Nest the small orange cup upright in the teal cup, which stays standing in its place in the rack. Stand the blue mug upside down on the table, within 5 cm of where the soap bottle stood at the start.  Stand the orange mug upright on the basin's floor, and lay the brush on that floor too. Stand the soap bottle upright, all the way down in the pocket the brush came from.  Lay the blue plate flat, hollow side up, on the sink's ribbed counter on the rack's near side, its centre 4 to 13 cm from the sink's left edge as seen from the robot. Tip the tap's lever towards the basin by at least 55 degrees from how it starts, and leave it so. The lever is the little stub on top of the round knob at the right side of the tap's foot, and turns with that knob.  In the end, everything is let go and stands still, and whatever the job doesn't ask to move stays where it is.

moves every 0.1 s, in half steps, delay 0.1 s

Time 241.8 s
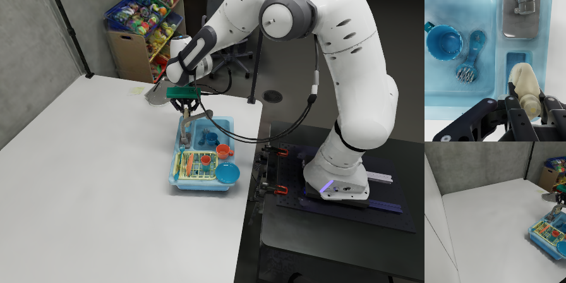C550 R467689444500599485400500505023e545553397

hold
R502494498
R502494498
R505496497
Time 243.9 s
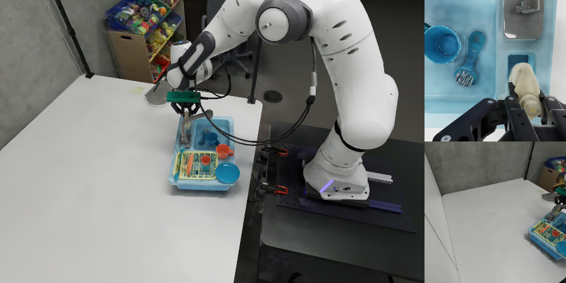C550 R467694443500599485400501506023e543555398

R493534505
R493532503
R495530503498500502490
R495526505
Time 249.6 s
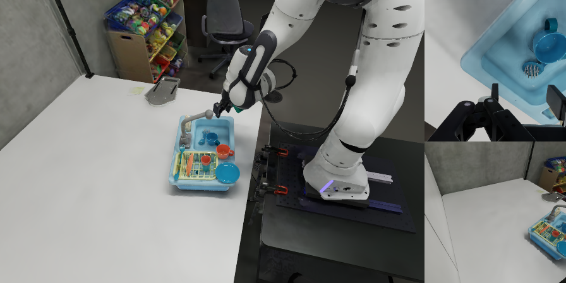C550 R510686440477596516427494432060e569533391

R487544457511462506505
R480536466507470505500
R463534467505472505504
R450528475505474505505
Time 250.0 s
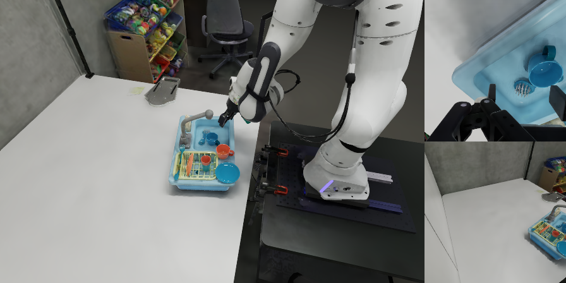C550 R511690434475595516437496423065e567535394

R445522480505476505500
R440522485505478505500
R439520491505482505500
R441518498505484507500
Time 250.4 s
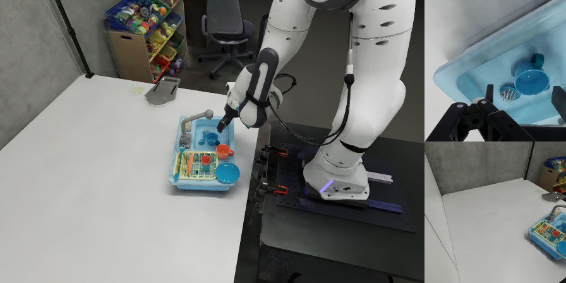C550 R507693429473595515446498416070e564537395

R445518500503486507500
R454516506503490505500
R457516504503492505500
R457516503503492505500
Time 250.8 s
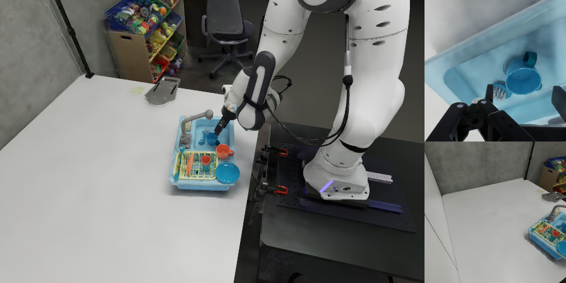C550 R505695427472595514450498413070e561539396

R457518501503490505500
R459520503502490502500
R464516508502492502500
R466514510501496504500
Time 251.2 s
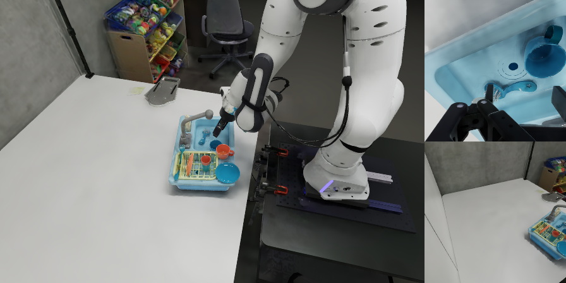C550 R503696426472595513453498412070e560540396

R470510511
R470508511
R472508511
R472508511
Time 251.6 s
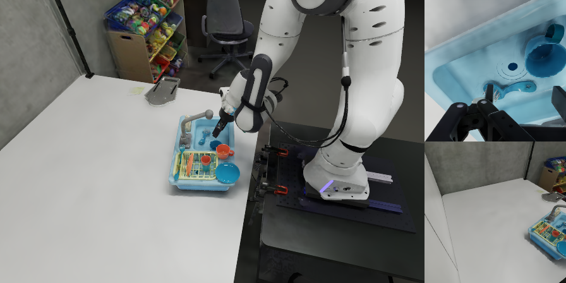C550 R502696426471595513453498412070e559541397

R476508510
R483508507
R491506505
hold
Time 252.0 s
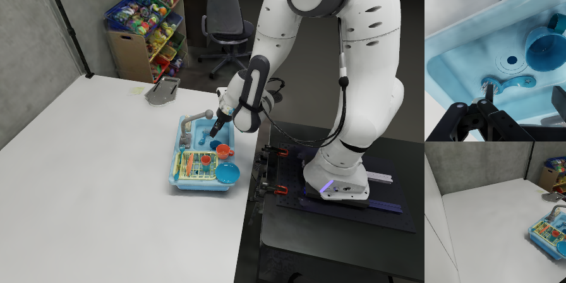C550 R499697427470594513455498411070e558542398

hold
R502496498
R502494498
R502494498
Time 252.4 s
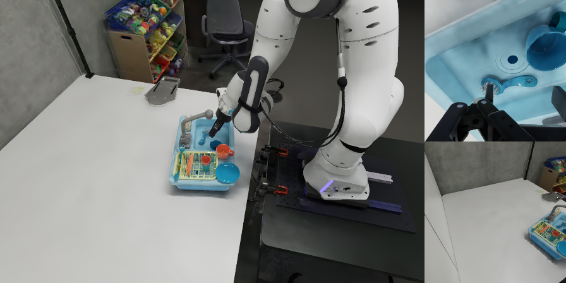C550 R499698428469594513454497411070e558543398

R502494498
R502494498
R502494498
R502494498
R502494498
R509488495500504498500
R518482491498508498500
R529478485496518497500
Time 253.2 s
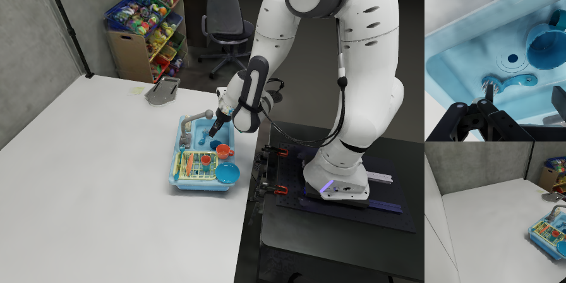C550 R499697428469594514453497412070e558542397

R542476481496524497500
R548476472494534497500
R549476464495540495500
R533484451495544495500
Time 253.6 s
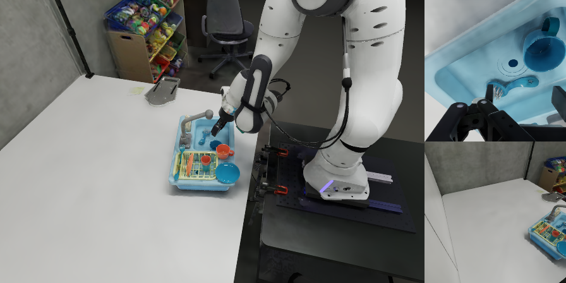C550 R504694425472595516441496420070e558539392

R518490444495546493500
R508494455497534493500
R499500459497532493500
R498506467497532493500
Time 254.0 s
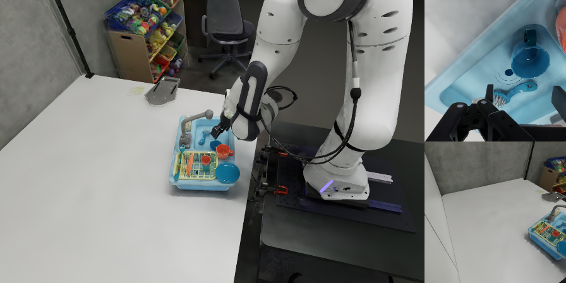C550 R504693418477595520426496432070e556537382

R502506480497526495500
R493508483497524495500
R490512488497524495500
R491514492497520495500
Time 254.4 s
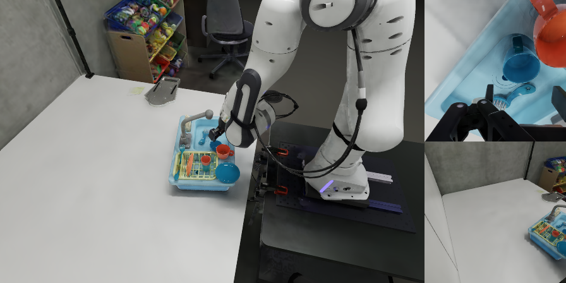C550 R504693415480595523419497441070e553537375

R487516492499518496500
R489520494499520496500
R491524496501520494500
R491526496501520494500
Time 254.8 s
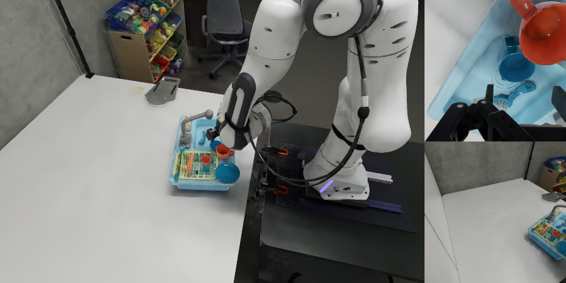C550 R502692414482595525413497450070e551537368

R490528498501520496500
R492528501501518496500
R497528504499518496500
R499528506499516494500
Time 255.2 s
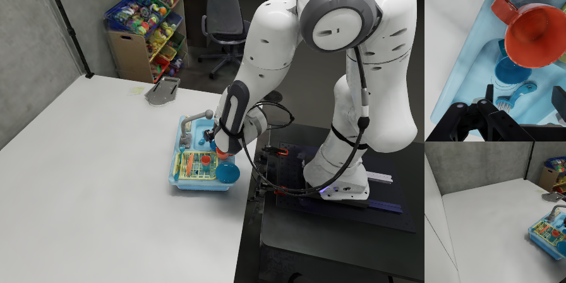C550 R501694413485595527409498458070e548539362

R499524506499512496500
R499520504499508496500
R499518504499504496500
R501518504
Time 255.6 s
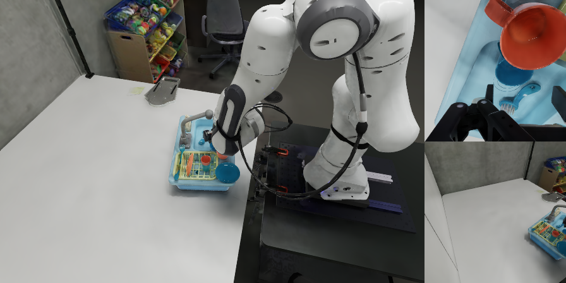C550 R501695413486595528408498462070e547540360

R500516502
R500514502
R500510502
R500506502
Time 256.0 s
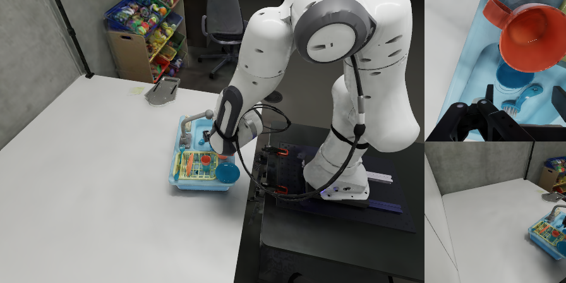C550 R501696414488595528407499464070e546541360

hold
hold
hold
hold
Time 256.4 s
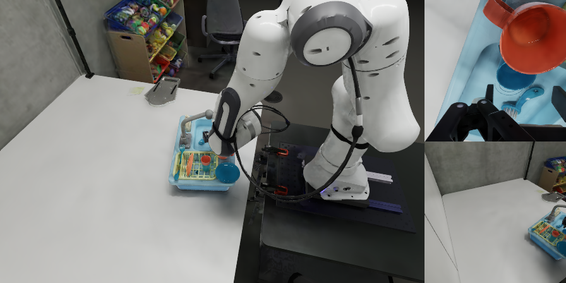C550 R501697414489595528407500463070e545542359

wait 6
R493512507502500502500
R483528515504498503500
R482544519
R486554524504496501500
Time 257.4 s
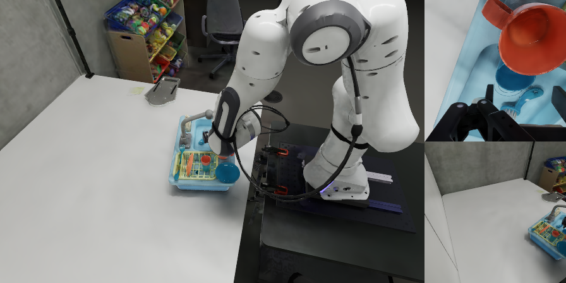C550 R500698414488595527407499463070e543543361

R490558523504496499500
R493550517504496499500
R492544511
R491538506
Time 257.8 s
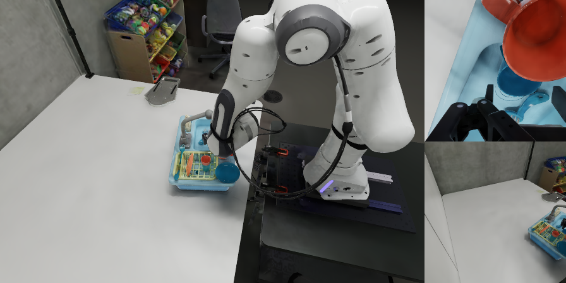C550 R500704417489596527407500462070e540547366

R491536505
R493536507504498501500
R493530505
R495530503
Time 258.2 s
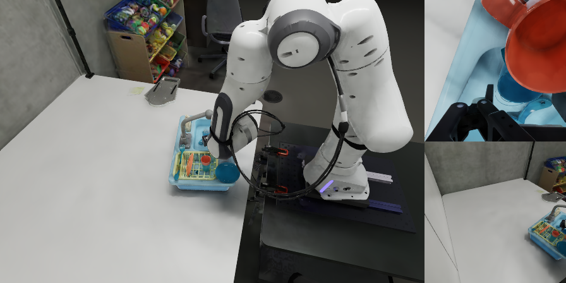C550 R500707417490596527408501461070e538550367

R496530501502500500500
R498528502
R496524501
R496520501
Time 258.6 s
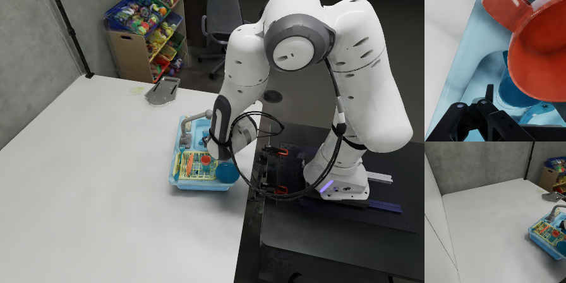C550 R500709417491596527408502461070e536551368

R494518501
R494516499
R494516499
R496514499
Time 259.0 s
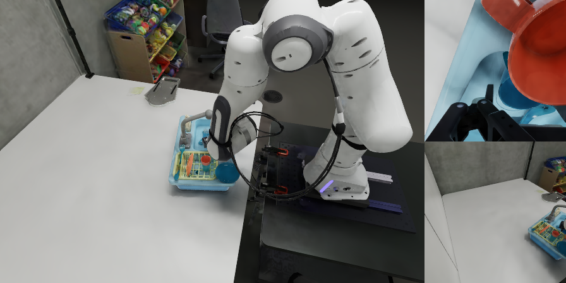C550 R500710417490596527408502461070e536552368

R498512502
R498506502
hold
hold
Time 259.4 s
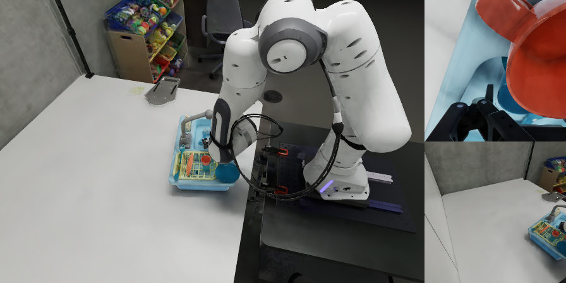C550 R500711418490595528408502462070e535554369

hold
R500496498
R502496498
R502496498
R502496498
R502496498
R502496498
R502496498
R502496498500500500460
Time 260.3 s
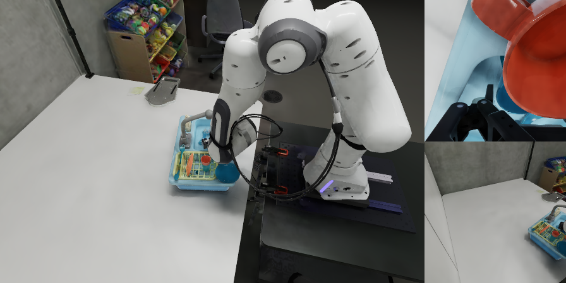C550 R499711418490595528408501462070e534554369

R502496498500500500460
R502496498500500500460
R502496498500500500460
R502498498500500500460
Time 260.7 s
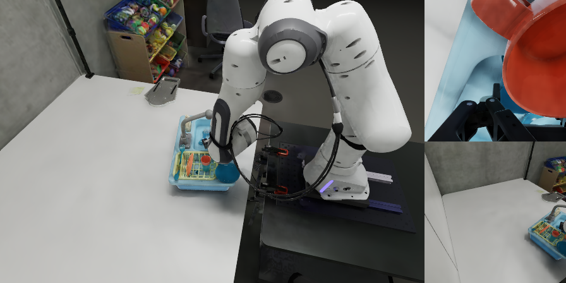C550 R499711418490595528408501462056e534554369

R502498498500500500460
R502498498500500500460
hold
hold
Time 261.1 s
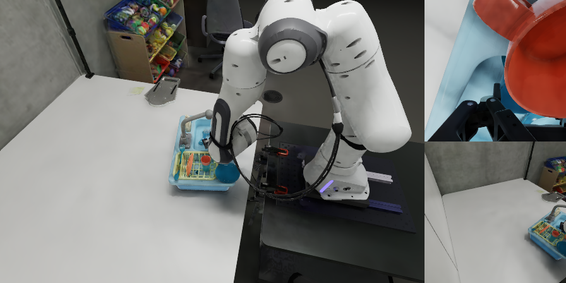C550 R500711418490595528408501462055e535553369

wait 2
R512490490499500496490
R524482482495500493490
R524460480495500493490
R520442479495502495490
R509426483
